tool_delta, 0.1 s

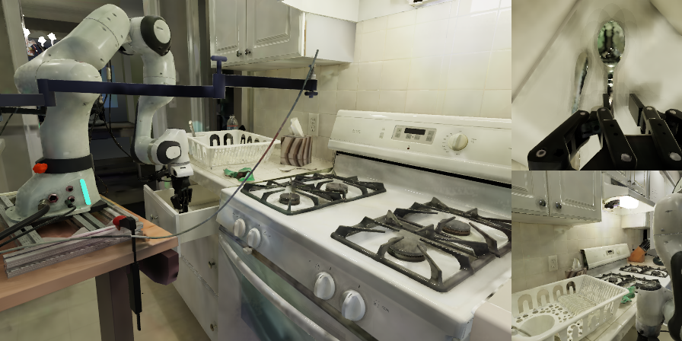R -294 481 1172, 4 100 -1, 27 0 96, 25. Camera 323, 0 25 97, 100 -1 0

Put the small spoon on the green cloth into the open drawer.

R500499467501499499499
